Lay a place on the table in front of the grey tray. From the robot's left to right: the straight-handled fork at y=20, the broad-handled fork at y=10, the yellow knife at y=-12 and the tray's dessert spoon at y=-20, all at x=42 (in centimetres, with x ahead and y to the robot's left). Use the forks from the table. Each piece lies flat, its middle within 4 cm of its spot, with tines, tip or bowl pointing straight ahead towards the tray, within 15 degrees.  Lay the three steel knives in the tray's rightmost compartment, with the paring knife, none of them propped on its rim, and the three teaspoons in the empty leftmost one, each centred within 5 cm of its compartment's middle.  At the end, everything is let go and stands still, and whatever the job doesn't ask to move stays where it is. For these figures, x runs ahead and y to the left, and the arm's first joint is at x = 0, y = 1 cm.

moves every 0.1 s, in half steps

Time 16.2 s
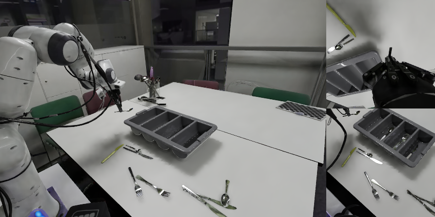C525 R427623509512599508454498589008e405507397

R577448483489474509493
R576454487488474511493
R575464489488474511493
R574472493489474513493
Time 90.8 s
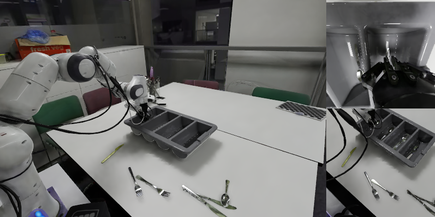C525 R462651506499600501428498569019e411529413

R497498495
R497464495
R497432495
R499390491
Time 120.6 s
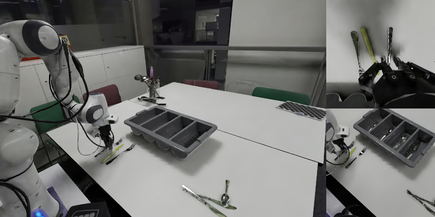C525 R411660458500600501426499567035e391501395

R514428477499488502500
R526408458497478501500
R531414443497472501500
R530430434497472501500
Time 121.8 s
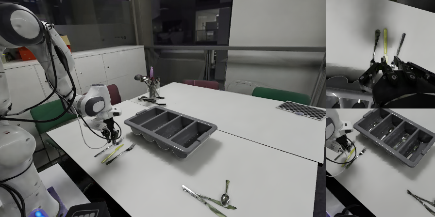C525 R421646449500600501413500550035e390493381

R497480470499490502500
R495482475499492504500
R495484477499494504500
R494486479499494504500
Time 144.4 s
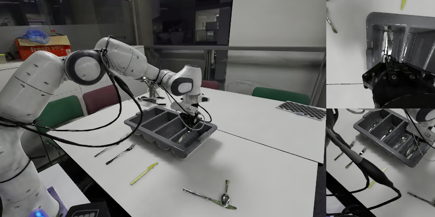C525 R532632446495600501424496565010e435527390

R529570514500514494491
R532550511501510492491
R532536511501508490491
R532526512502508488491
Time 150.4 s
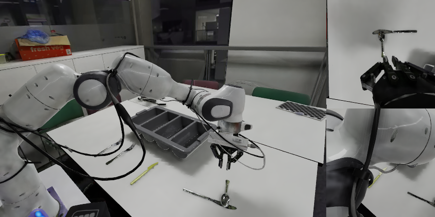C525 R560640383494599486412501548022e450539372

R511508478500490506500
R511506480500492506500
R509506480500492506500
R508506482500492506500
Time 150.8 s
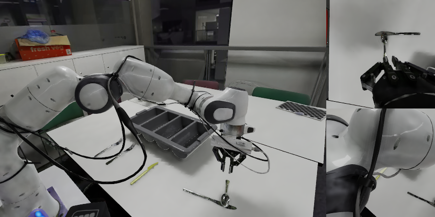C525 R561642380493599486412501547022e451542371

R507506484500492506500
R507504484500492506500
R506504487500492506500
R504500493501492504500
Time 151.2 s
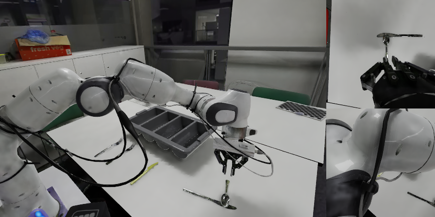C525 R562643378493599485411501546022e452543370

R503498497501494504500
R502498501501494504500
R502496501501494504500
R500498500501494504500
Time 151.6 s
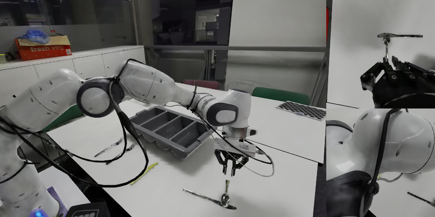C525 R562643378493599485411500545022e452544370

hold
hold
hold
hold
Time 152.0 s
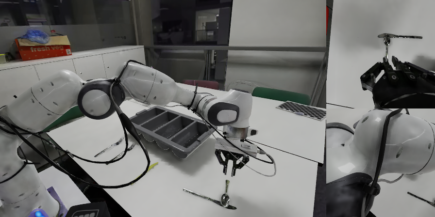C525 R562643377492598484410499543022e453545369

hold
hold
hold
hold
R492522491502502501513
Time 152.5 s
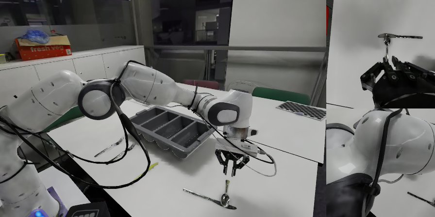C525 R562643377492598484410499543023e453546369

R487544481502502501513
R487544483502502501511
R489552482
R492552487
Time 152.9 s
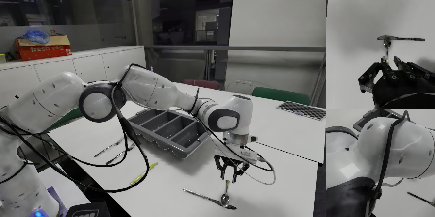C525 R561649374489598484410498544035e454547369

R491550489
R492544491
R495536496
R496530501
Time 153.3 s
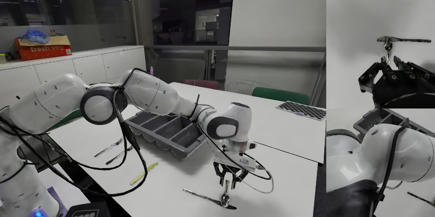C525 R560655372489598484410497544035e454549368

R499526504
R499524504
R501522504
R501522504
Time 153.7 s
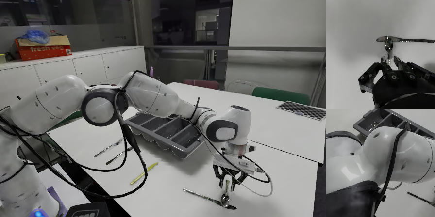C525 R559658372489598484410497544035e454550368

R501522504
R503518505
R503514505
R503508505
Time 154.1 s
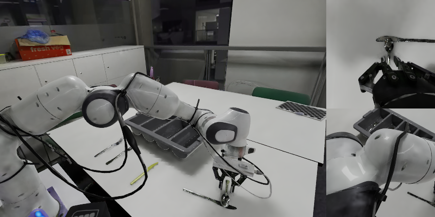C525 R559660372489598484410497543035e455551368

R504506506
R504504506
R504504506
R501504504
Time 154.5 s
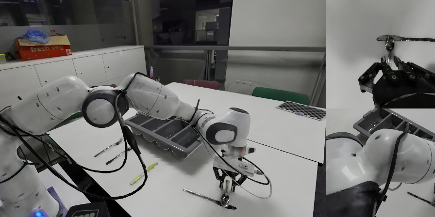C525 R560660373491598484410498544035e455551368

R497504503
R495502503
R496498501
R496496501
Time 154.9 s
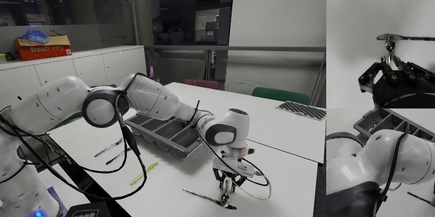C525 R560661373491598485410499544035e455551368

R496496501
R496496501
R496496501
R496496499
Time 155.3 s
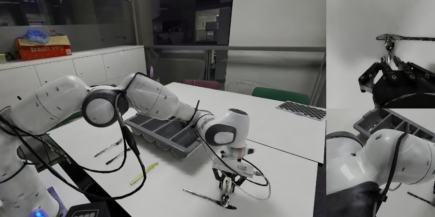C525 R560661373491599485410498544035e454551368

R498496499
hold
hold
hold
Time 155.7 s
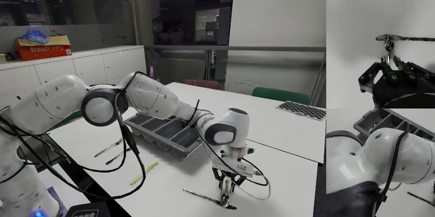C525 R559660373491599485410498544035e454550368

hold
hold
R502500501498500499466
R502500501498500499466
R502500501498500499468
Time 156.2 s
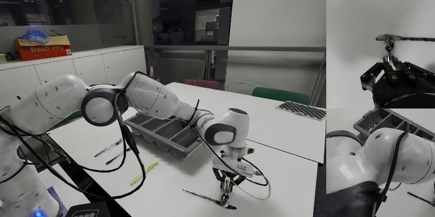C525 R559660373491599485410498544017e454550368

R502500501498500499479
R502500501498500499489
R502500501498500499493
R499466504500500500493
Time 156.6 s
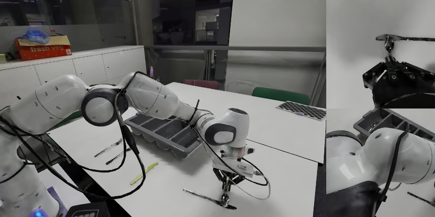C525 R559660373491599485410498544007e454549369

R496434507500500500493
R479408531
R457394553499504502493
R438406566499506504493
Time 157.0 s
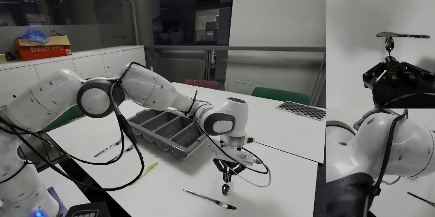C525 R560649379494599487410500543007e452543370

R429424569499508504493
R426440564499510504493
R429450557501510504493
R434452554501510504493
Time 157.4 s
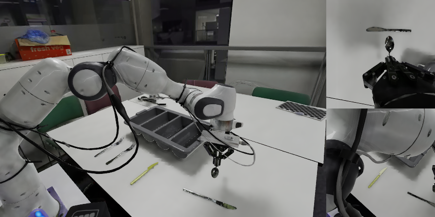C525 R552640391493599488410500544007e446532375

R438452555501510503493
R439450558501512503493
R440450560501512503493
R440448562502512501493
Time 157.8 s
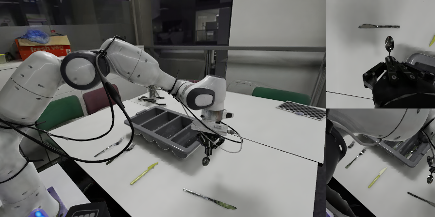C525 R545633401494599489411499547007e441525377

R440448562502512501493
R440450562501512503493
R440452562501510503493
R440456562501510503493
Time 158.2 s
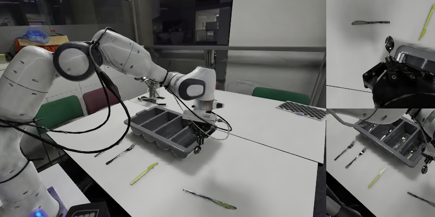C525 R539626412495599491413500549007e435519380

R438460562501512503493
R437464564501512503493
R438468566501512503493
R438472566501512503493
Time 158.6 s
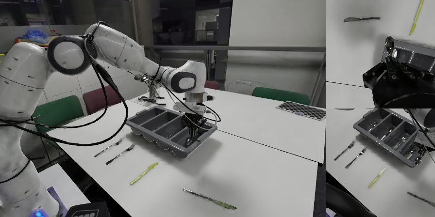C525 R531621423495600492414500551007e431515382

R440476569501512503493
R440482569501512503493
R442486569501512503493
R442490569501512503493
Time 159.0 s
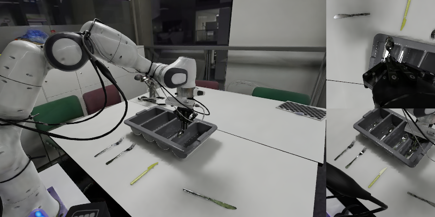C525 R523619435495600493415499553007e427513385

R444494570501512503493
R445498571502512501493
R447500571502512501493
R449502572503512499493
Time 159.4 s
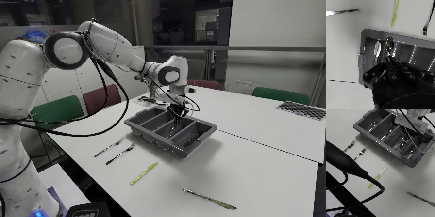C525 R514619447495600494417499555008e424513388

R453502573503512499493
R453502573503512499493
R455502574503512499493
R456504576503512499493
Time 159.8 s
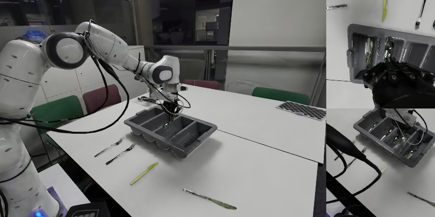C525 R506620459495600495418499558008e421513391

R458506577503512499493
R459508579503512499493
R463510581503512499493
R466512584503510497493
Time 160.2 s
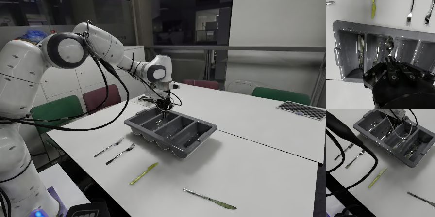C525 R497620470496600496420499560008e418513395

R470512587503510497493
R471514589503512499493
R470514591503512499493
R472514592503512499493
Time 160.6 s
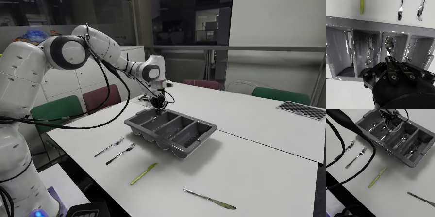C525 R490621482497600498421499562008e416515399

R470514591501512498493
R470514591501512498493
R470514591501510498493
R470514591501510498493
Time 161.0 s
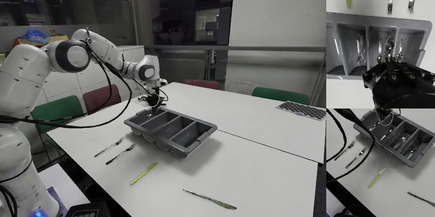C525 R483622494498600500423499564008e414519404

R471514589500510500493
R483512564498510499493
R486512556497510501493
R488512551497510501493
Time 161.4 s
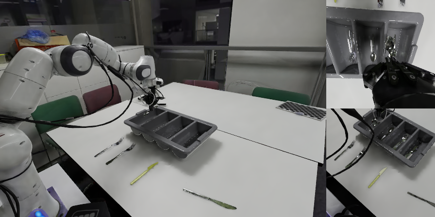C525 R477623504499600502424498565007e412523408

R488510549497508501493
R491508539496508501493
R491508535496508501493
R495508530496508501493
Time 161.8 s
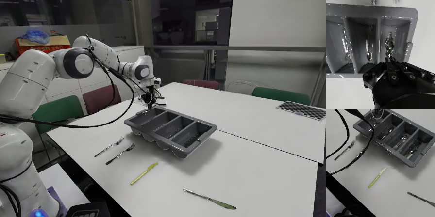C525 R474623510499600502425498566007e412526410

R496508526496506501493
R496508524496506501493
R497508522496506501493
R498508520496506501493
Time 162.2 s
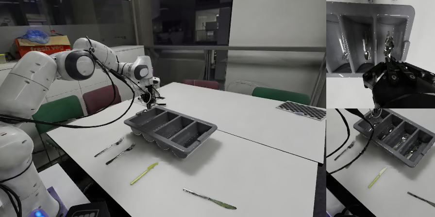C525 R473623513500600503425498567007e411528412

R498508520496506501493
R499508516496506501493
R502508513495506503493
R504508508495506503493
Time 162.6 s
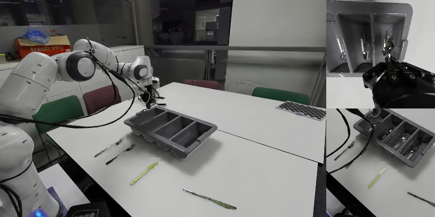C525 R472624515500600503426498567007e411529413

R504506506495506503493
R505506504496506501493
R505506504496506501493
R507504504
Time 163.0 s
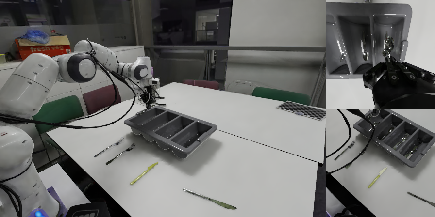C525 R471625515499600501427498568007e412530413

R508498507
R508494507
R507492504
R506494500
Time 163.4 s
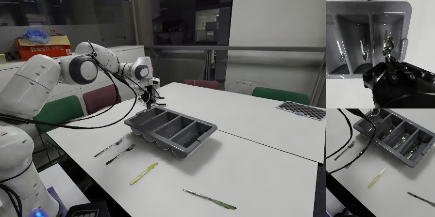C525 R472625516499600501428498569007e412532414

R503496497
hold
hold
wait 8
R502522501
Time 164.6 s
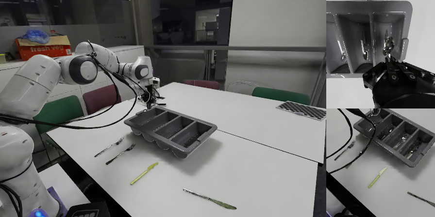C525 R473625516500600501428499569007e412533414

R503542503500502500493
R505562504
R508578509
R508586513
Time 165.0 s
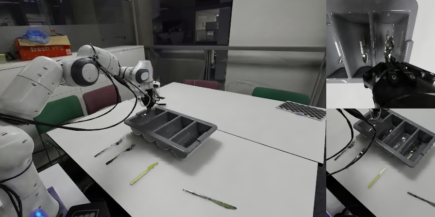C525 R472632514499600499428500569007e413535415

R508582513
R508562515
R508550515
R507538517
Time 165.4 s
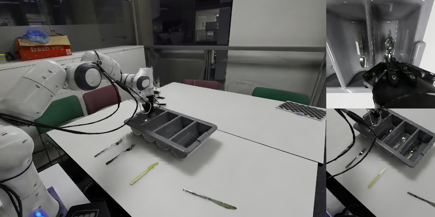C525 R472642514499600498428500569007e414540417

R507534517
R507530517
R506528519
R506526519
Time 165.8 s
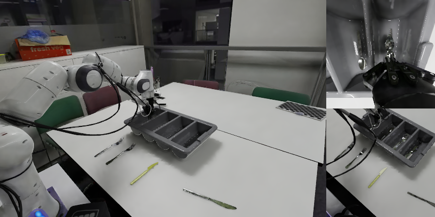C525 R473646514499600498428500569007e414542417

R506524519
R506524519
R506524519
R506518521
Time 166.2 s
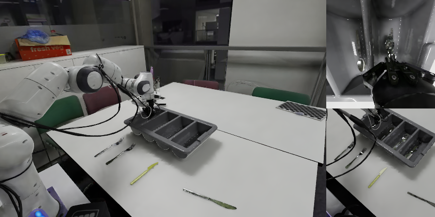C525 R472649514499600498428501569007e414543418

R506512521
R506508521
R508506521506502500493
R508504521506502500493
